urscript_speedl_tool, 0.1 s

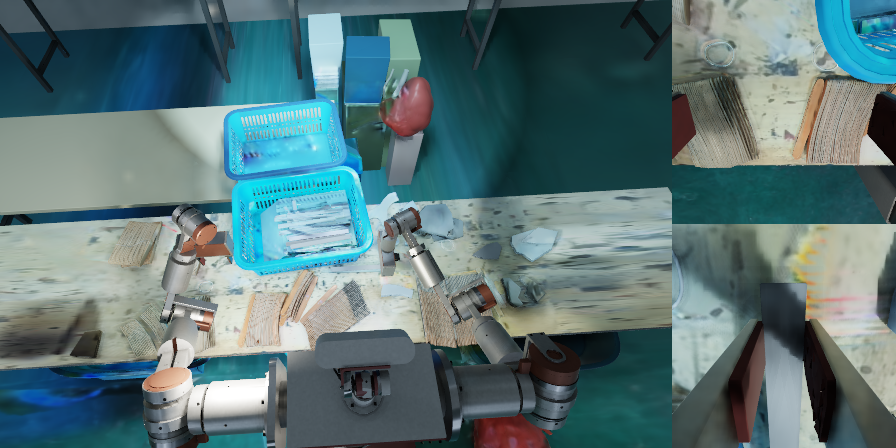R 161 1356 604, 0 100 0, 5 0 -100, 18. L -417 1140 532, 0 100 2, 100 0 6, 84. Camera 1402, -1 86 51, 100 2 0

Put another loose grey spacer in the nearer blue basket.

speedl(in_tool([0.005, 0.009, -0.010, 0.04, 0.00, -0.15]), a=5) # right
rq_move(215) # right
speedl(in_tool([0.000, 0.000, 0.000, 0.00, 0.00, 0.00]), a=5) # left
rq_move(0) # left
